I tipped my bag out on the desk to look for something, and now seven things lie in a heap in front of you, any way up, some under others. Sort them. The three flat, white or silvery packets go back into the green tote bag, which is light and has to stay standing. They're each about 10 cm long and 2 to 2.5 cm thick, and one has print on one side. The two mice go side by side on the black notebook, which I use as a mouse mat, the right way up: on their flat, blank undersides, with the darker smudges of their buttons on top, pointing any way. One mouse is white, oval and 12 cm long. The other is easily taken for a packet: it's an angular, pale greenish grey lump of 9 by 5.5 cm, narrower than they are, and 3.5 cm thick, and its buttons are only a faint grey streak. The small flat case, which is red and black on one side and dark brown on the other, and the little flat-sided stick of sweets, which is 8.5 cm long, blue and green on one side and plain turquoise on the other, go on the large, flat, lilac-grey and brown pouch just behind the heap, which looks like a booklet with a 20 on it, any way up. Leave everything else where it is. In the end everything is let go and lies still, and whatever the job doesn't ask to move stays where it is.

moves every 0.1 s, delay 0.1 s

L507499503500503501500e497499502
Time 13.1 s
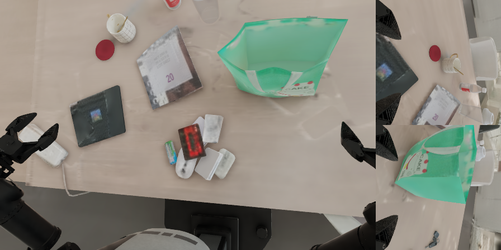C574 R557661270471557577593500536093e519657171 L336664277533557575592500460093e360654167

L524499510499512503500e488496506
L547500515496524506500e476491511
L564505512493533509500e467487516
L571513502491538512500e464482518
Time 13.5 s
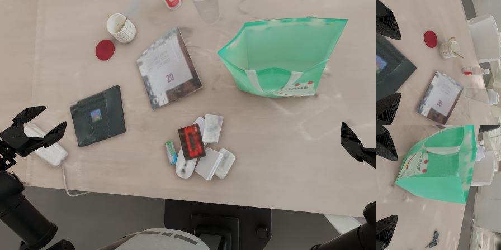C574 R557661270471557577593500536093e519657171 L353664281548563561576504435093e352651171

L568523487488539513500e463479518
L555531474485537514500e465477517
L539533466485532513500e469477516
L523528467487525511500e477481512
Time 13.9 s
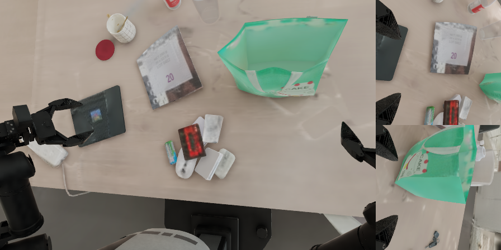C574 R557661270471557577593500536093e519657171 L375674272556581520534500406093e340644177

L511518477491516507500e486487508
L504508491496506503500e494494505
L501502498
hold
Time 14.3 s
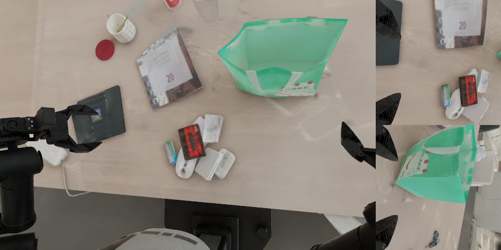C574 R557661270471557577593500536093e519657171 L378679266553585506522494403093e335640180

hold
hold
L502500500500501501500e500500502
L509502502501505501500e500500505
L519504503502509501500e502501510
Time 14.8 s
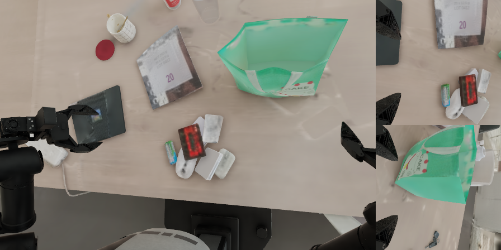C574 R557661270471557577593500536093e519657171 L379679266552585505519495402093e336640181

L528506504503513500500e503503515
L536508504503517501500e505503519
L542509503504521502500e506503524
L546510501505524502500e506502527
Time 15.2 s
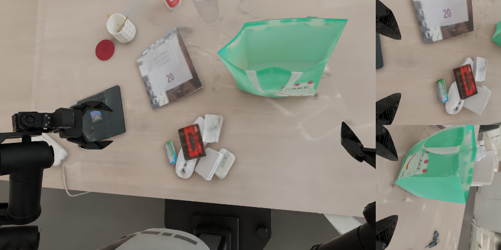C574 R557661270471557577593500536093e519657171 L390681267551586499500499400093e337640187

L549511498505526503500e507500529
L549512494505527504500e507499531
L547513491506529504500e507497531
L542516487506530505500e507495530
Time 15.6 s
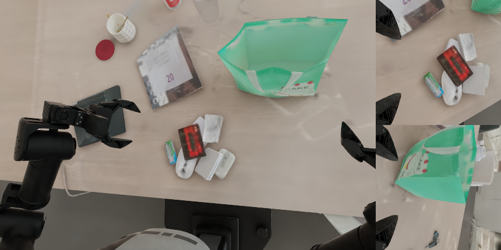C574 R557661270471557577593500536093e519657171 L412686264544589486458507409093e340640199

L535517484506530506500e507493530
L529518481505530506500e506491529
L522519480504528507500e506490528
L514520480504526508500e505489525
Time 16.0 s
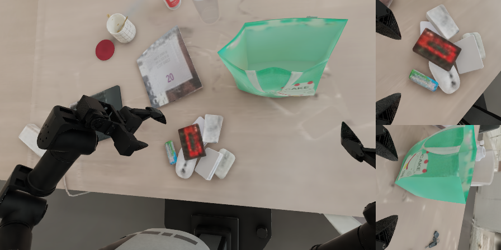C574 R557661270471557577593500536093e519657171 L423692258532592479428509431093e343637209

L507520481503525507500e504489522
L501519483502522507500e503489519
L497516486502518506500e503490516
L496513488502515505500e502492512
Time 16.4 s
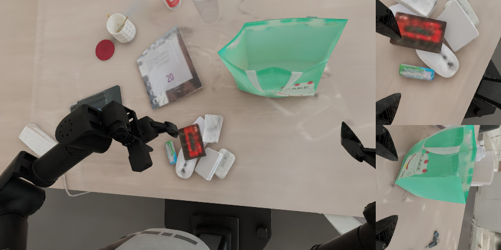C574 R557661270471557577593500536093e519657171 L426699251516596475409504459093e345633217

L494511492501511504500e501494509
L495507496500507503500e501496506
L497503499500503502500e501498503
hold
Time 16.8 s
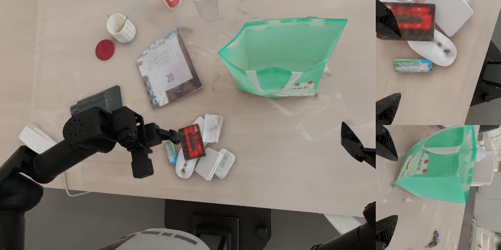C574 R557661270471557577593500536093e519657171 L424702248508596475404500472093e345631221

hold
hold
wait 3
L501505498500499500460
L502511496500499500460
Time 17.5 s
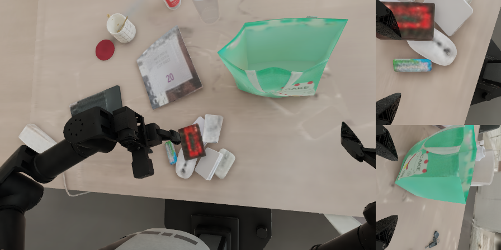C574 R557661270471557577593500536093e519657171 L424703248507597475404500472090e345631221

L501515496500499500460
L500516497500500500472e499497503
L500516499500500500487e499495505
L497515500500500500494
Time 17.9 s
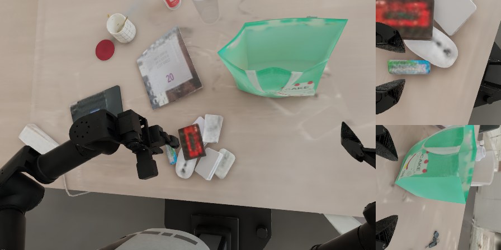C574 R557661270471557577593500536093e519657171 L425709247508597476404500471045e346632221

L498515500
L499509499499500500460
L500504498499500500460
L500500499500500500467
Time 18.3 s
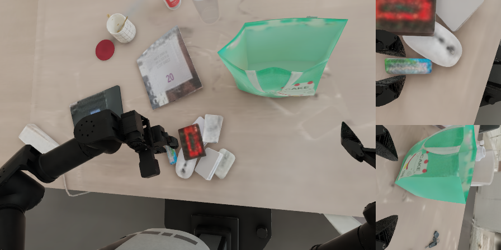C574 R557661270471557577593500536093e519657171 L424713247508597475404500471031e346631221

L500500499500500500474
L500500499500500500474
L500501499500500500474
L500485499
L500470499
